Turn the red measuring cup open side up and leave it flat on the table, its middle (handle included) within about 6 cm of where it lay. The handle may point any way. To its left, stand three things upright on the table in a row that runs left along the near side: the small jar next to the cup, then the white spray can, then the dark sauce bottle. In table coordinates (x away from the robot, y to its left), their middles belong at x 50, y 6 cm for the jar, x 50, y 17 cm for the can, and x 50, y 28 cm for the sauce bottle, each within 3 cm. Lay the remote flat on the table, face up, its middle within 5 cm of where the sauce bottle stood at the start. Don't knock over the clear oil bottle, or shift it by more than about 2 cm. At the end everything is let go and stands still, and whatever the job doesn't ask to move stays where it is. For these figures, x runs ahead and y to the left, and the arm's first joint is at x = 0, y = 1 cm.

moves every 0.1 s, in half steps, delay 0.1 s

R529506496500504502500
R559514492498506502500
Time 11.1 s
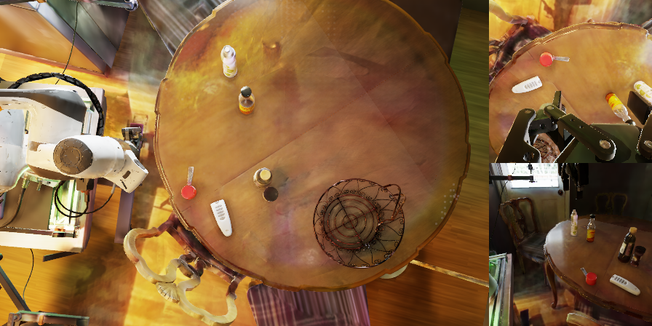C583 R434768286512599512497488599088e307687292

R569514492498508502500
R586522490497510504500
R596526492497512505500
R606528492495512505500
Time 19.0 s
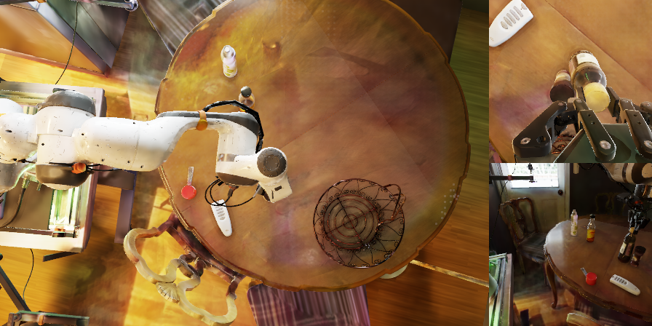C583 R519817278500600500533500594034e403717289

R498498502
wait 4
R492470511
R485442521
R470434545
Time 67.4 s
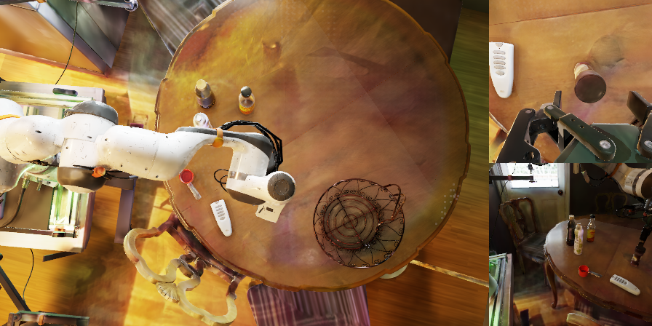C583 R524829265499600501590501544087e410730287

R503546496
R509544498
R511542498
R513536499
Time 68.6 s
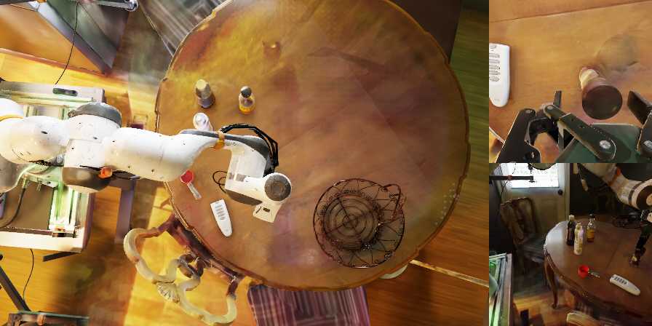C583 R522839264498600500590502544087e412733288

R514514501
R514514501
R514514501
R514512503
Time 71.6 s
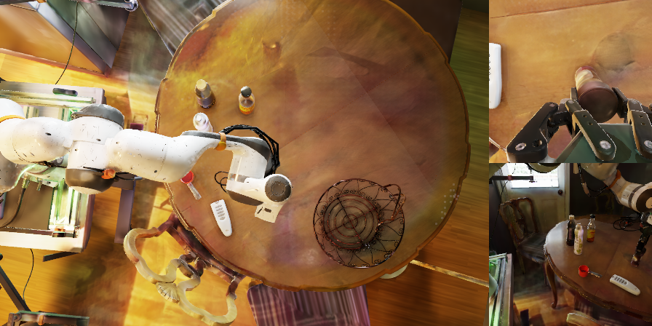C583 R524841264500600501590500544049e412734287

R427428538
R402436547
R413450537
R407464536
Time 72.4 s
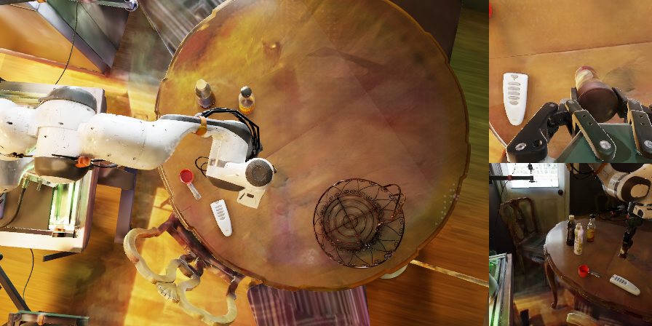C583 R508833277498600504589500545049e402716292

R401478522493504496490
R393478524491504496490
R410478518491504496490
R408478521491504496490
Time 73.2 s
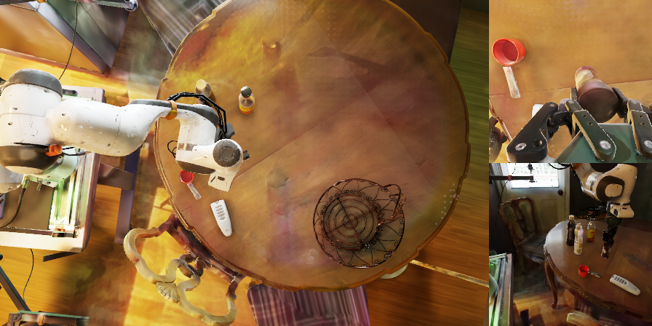C583 R487833288497600503589502545049e389702297

R404478519493504492490
R397480523493504492490
R413480516495502493490
R417492515495502493490
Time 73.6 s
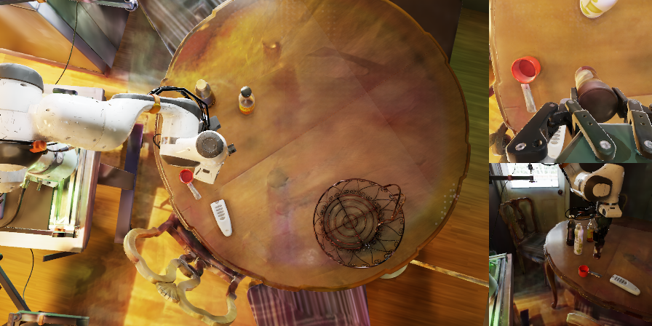C583 R475833294497600502589502545049e382696297

R426502511495504493490
R431510508495504493490
R437512507495504495490
R450506504495502493490
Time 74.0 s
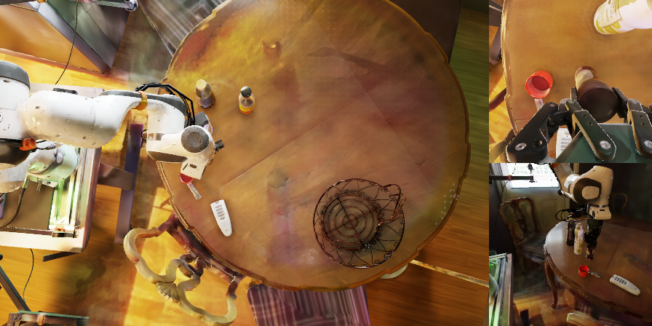C583 R467835296497600502589502545049e378694298

R467504501495502493490
R478504497495502493490
R485504495495502493490
R489506494495504493490
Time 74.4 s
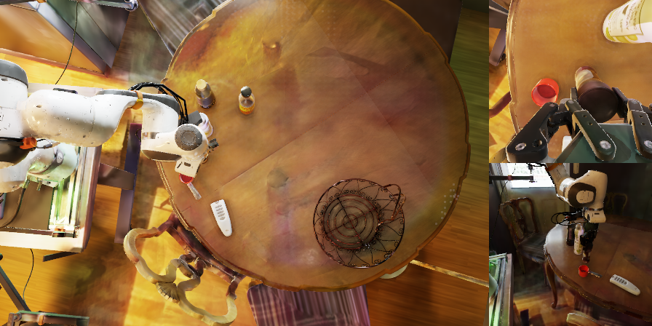C583 R463838297497600502589502545049e378694298

R491510494495504493490
R493514494497502493490
R495516495497502495490
R495510495497502495490
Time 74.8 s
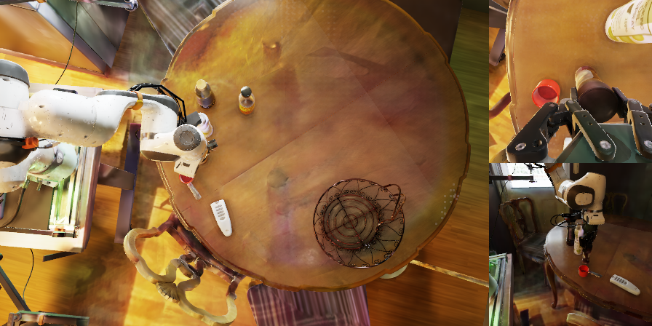C583 R462840297497600501589502545049e379694298

R496504497497502493490
R498498498497502493490
R498498498497502493490
R496498497497502493490
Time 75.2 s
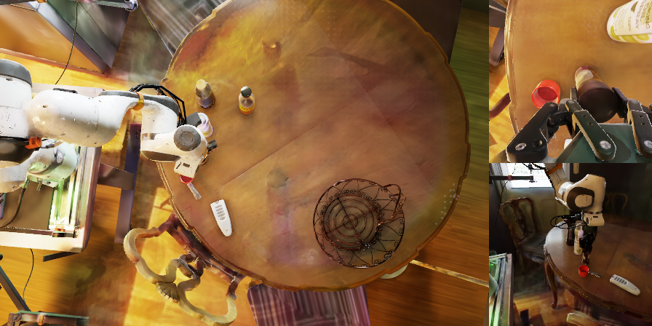C583 R462841297497600501589502545049e379695299

R496498497497502493490
R494498499
R492498498
R491498496
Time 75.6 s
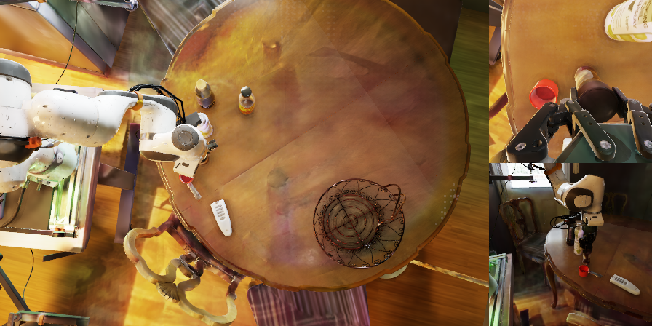C583 R463841297500600501590500544049e379694299

R493498496
R493498496
R495498497
R496498497
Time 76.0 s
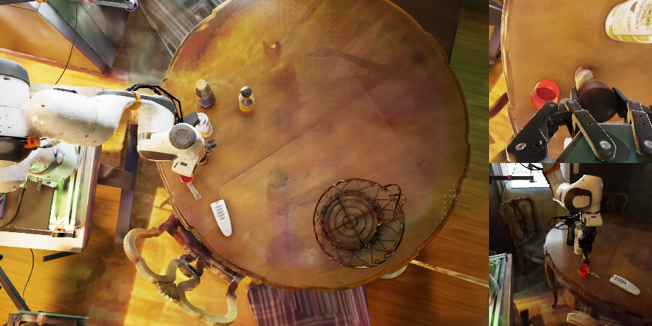C583 R462841297500600500590500544049e379694299

hold
hold
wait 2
R500498500500500502529
R500498500500500502529
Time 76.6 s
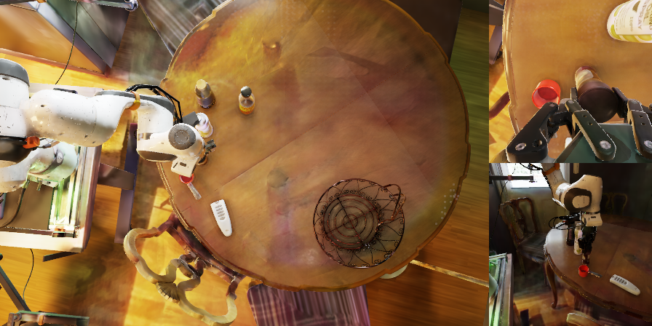C583 R462841296500600500590500544049e378694299

R500498500502500502529
R500498500502500502522
R502498500502500502513
R504498501502500500505
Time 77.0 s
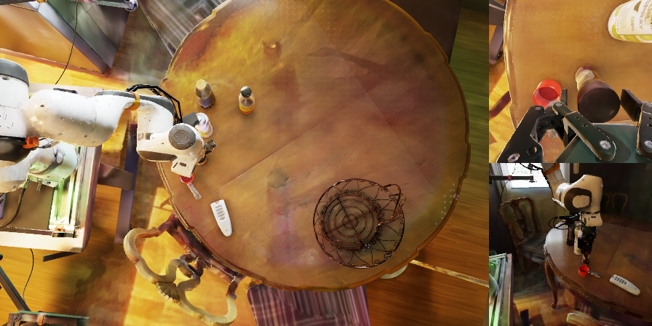C583 R461841296500600500590500544076e378694299

R504498501
R504500501
hold
hold
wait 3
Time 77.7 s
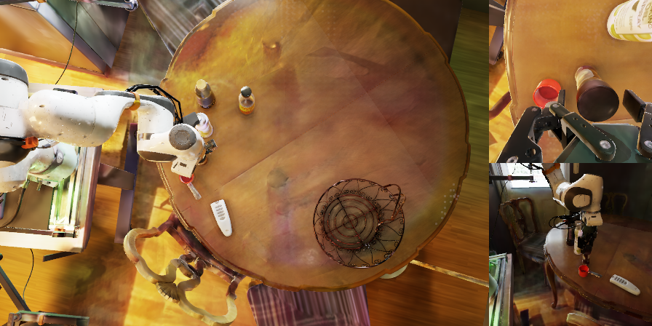C583 R462841296500600500590500543078e378694299

R509476488
R514452472500502500500
R526458446
R532472425498504500500
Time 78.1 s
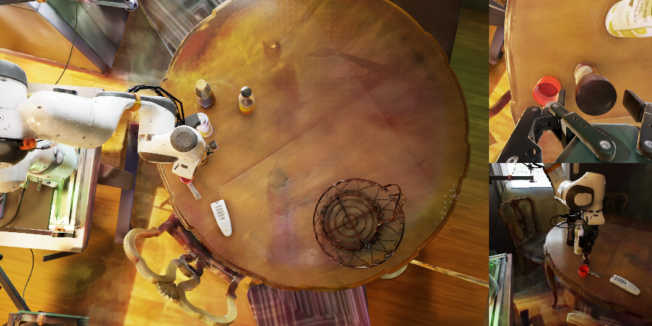C583 R463838294499600501590500543078e378693298

R535494411
R527506430
R530524433498502502500
R534534434500504502500
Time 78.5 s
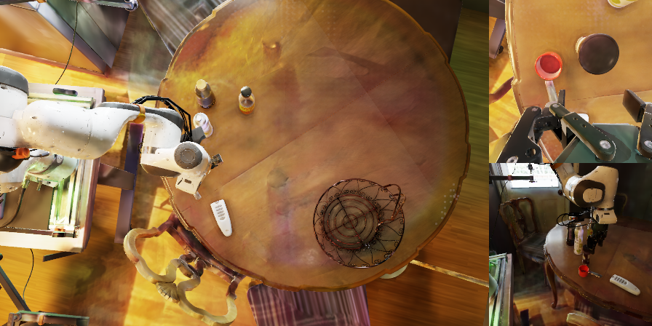C583 R468835282500600501591500541078e378694294

R541542423
R534538436
R535540430
R536540428498502502500
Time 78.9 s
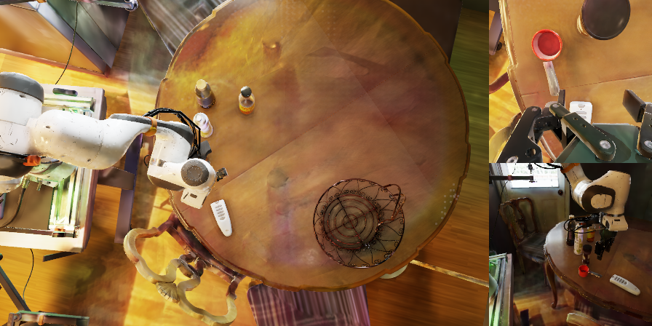C583 R471838273500600501592500540078e383697292

R537542420498504502500
R532536435
R531538431
R531538429498502500500
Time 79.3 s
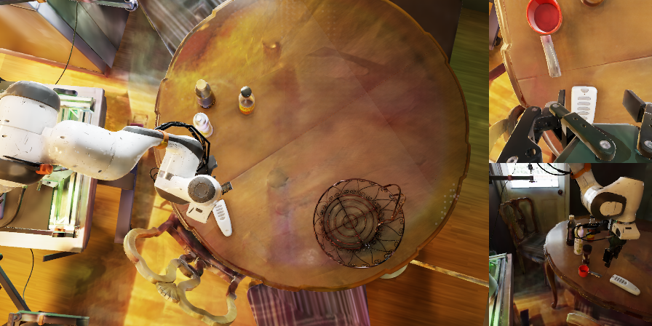C583 R475842262500600501592500538078e388701289

R531538429
R529536432498502500500
R522530454
R520528463
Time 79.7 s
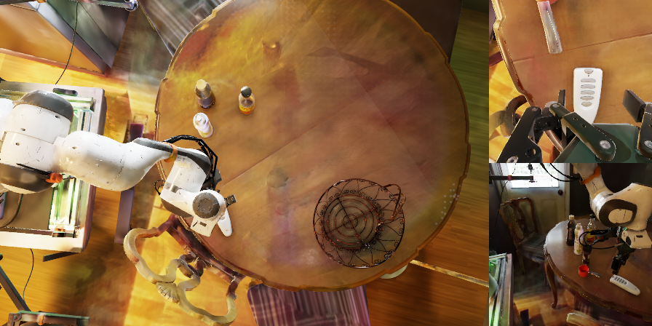C583 R478845252500600501593499537078e393705286

R518524471498502502500
R516522473
R514522472
R512520474
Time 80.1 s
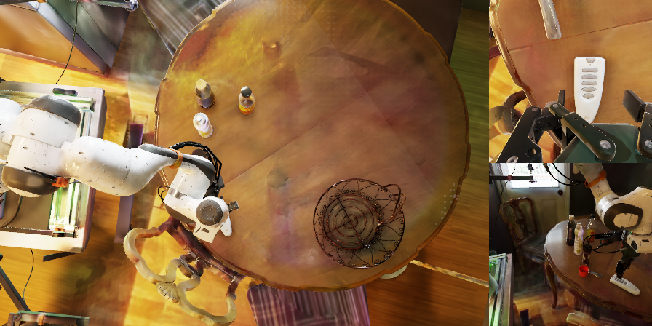C583 R480847248500600500593500536078e395708284

R511520476
R511520478
R511518478
R510518482
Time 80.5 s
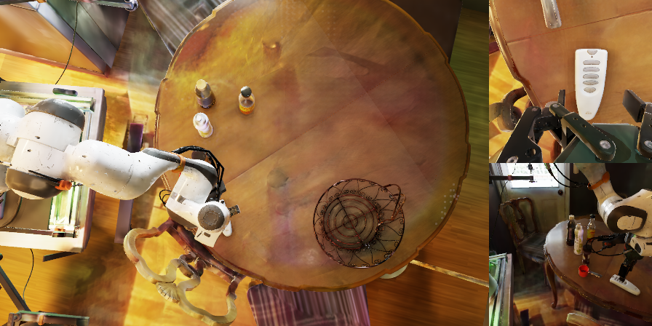C583 R481848245500600500593500536078e396709283

R507516485
R506514491
R505514495
R505512497
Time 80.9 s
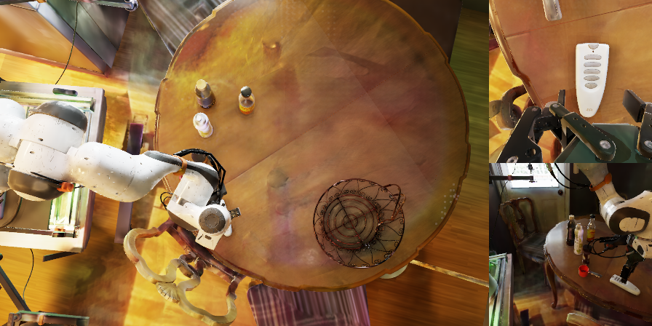C583 R481849243500600500593500536078e397710282

R505512497
R502512498
R502508498
R502504498
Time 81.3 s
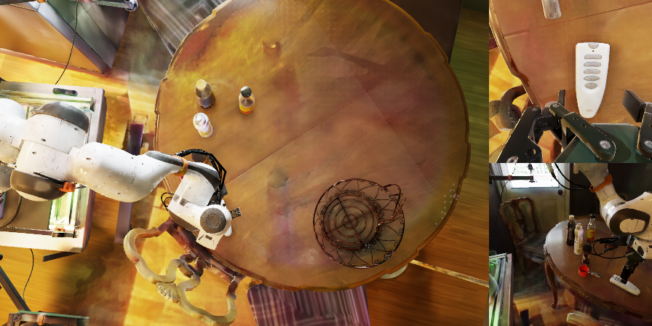C583 R482850243499600500593501536078e398711282

hold
hold
hold
hold
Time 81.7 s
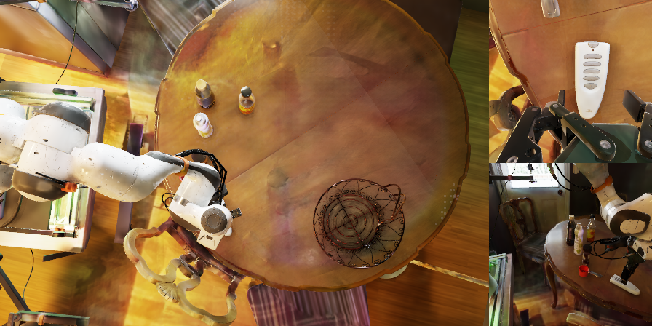C583 R482851243499600500593501536078e399712282

hold
R498518500
R498534500500502500500
R498538500
R502542498
R507540497
R511534498
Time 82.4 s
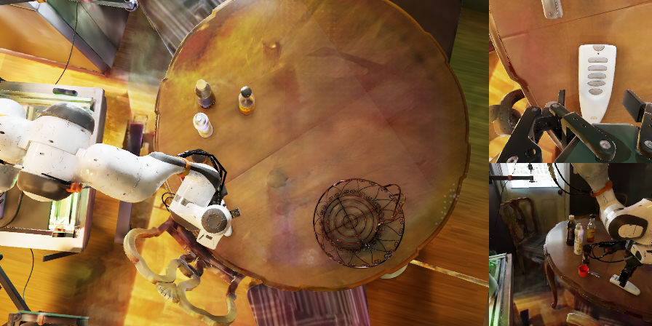C583 R481856243498600500594502535078e400714282

R511526498
R511524498
R511522498
R509522498
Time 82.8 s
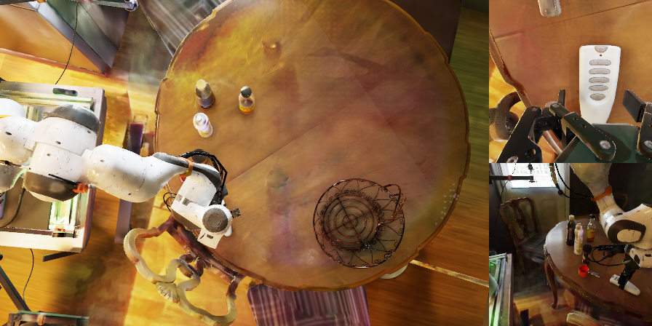C583 R481859243498600500594502535078e402716282

R509518498
R508516500
R508516500
R508512500
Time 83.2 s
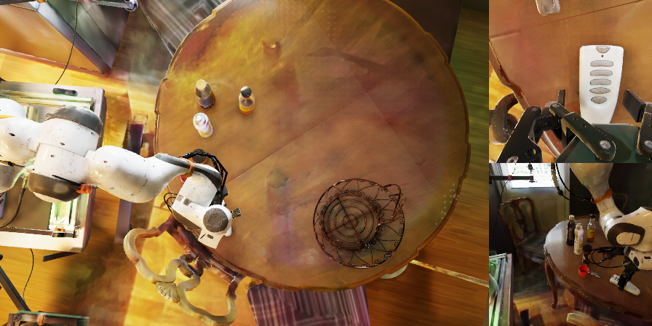C583 R481861242498600500594502535078e403718282

R508508500
R508506500
R506504499
R504504499501500496460
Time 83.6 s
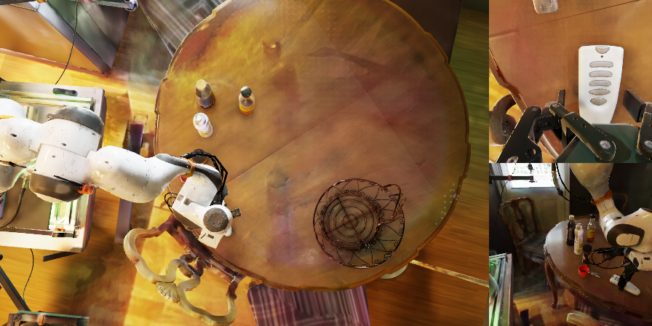C583 R481862243498600500594502535078e403719281

R502502498500500498460
R500502500500500500460
R500500500500500500460
R500500502500500500460
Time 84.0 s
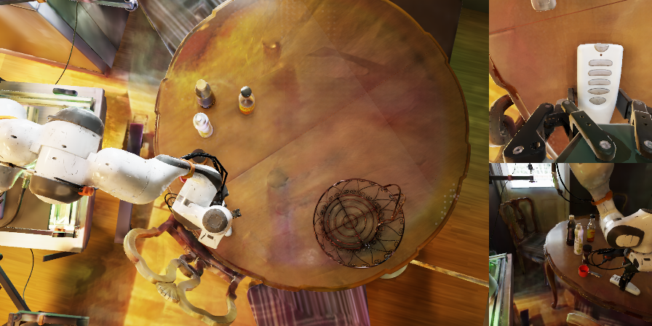C583 R482863242499600500594500535053e403719281

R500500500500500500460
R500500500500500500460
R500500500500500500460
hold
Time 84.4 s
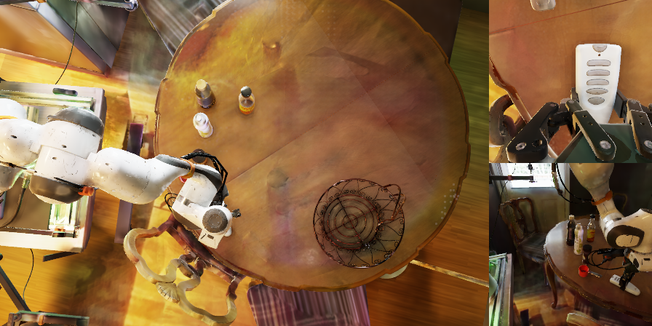C583 R482863242500600500594500535048e403719281

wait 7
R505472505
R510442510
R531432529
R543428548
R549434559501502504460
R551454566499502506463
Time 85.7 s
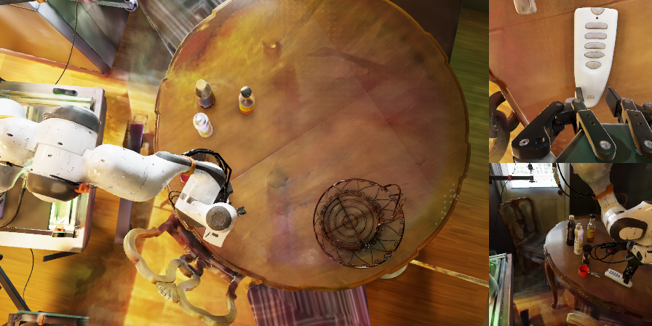C583 R488856246502600501593498536033e402717282

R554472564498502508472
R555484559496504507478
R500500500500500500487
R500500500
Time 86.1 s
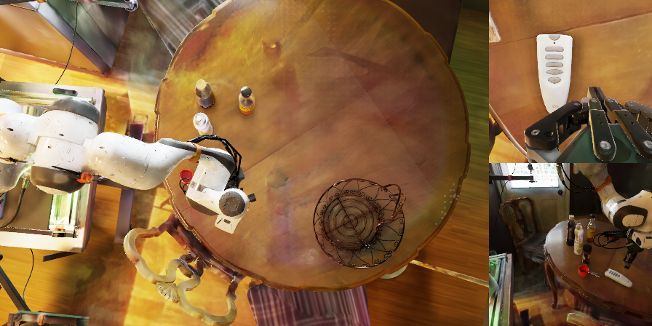C583 R497851257503600503593496537002e403717286

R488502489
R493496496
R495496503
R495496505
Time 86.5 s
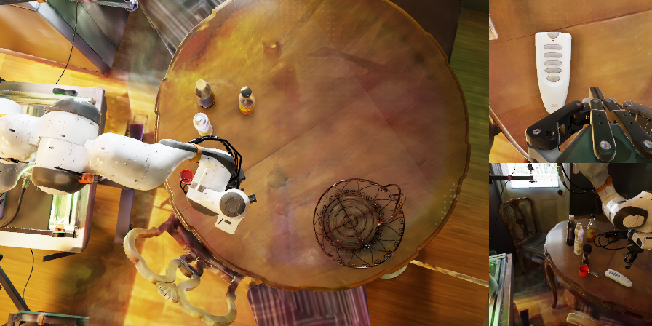C583 R497851256503600503593496536000e403718286

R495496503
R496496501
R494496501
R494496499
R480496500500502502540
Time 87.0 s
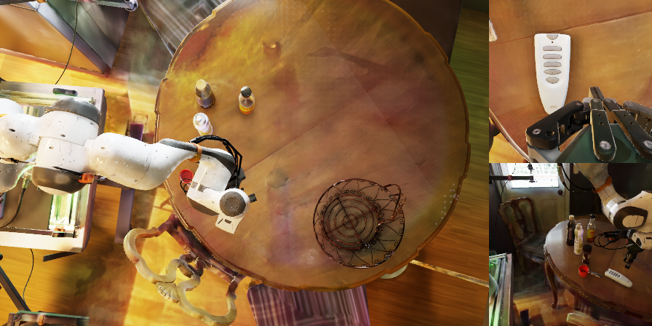C583 R497851256503600503593496537000e403718286

R463496500497502504540
R449494501497504504540
R438492501497504504540
R434490502495504505540
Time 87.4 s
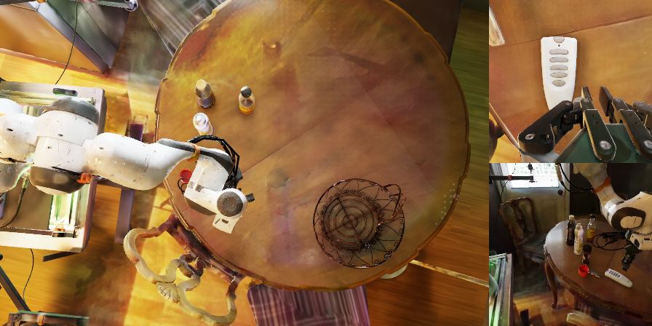C583 R494852256502600503593497536024e402716286

R434490502495504505540
R436500501495504505540
R441512500495506505532
R454524496495506503523
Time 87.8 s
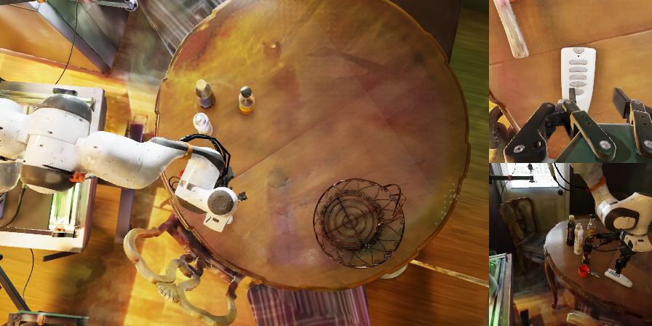C583 R486853257500600503594499535059e400713287

R468530495493504503515
R482530496496504501506
R491526496
R497524495
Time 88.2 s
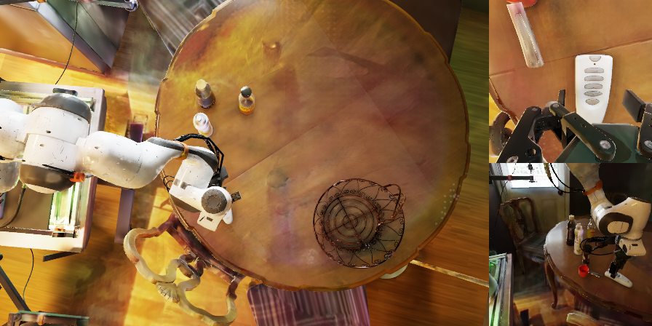C583 R481857257499600502594500535078e400713287

R501526496
R502526498
R502526498
R504524499
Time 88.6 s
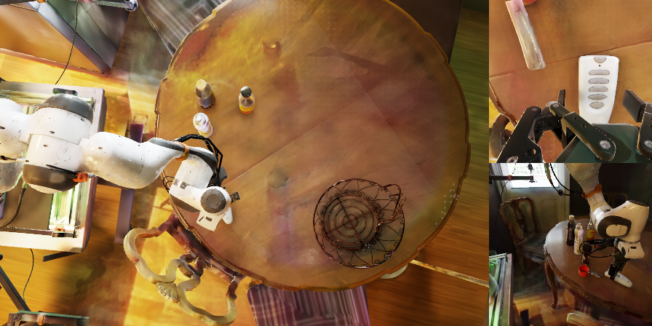C583 R480859257499600501594500535078e401714287

R506524499
R506518499
R508514500
R509510498
